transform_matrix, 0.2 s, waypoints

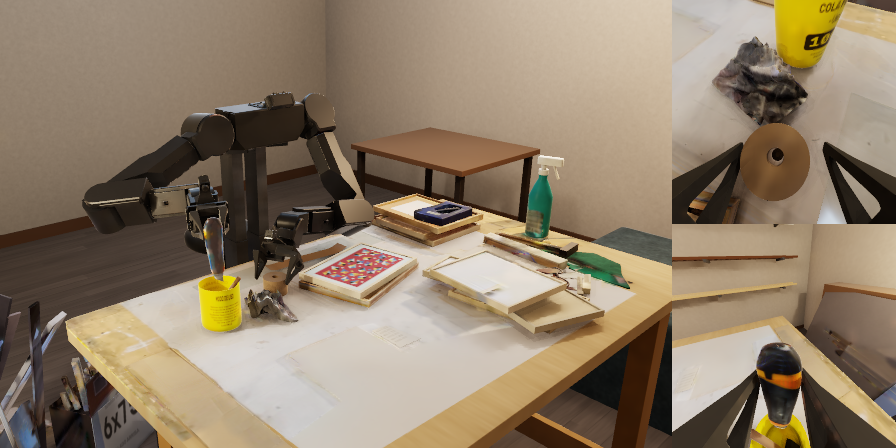R 406 -441 259, 90 -39 -19, -41 -91 -5, 44. L 319 -213 46, 32 -65 -69, -90 -44 0, 91. Camera 1662 -1186 806, -70 63 -34, 67 74 0
right matrix: 0.157 -0.409 0.899 0.406 -0.126 -0.911 -0.392 -0.441 0.979 -0.052 -0.195 0.259; gripper: 0.044
left matrix: 0.306 -0.897 0.320 0.319 -0.620 -0.443 -0.648 -0.213 0.723 0.000 -0.691 0.046; gripper: 0.091

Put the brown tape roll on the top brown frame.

right matrix: 0.147 -0.411 0.900 0.406 -0.140 -0.909 -0.392 -0.439 0.979 -0.068 -0.192 0.228; gripper: 0.000
left matrix: 0.309 -0.894 0.325 0.324 -0.628 -0.449 -0.635 -0.207 0.714 -0.008 -0.700 0.028; gripper: 0.092
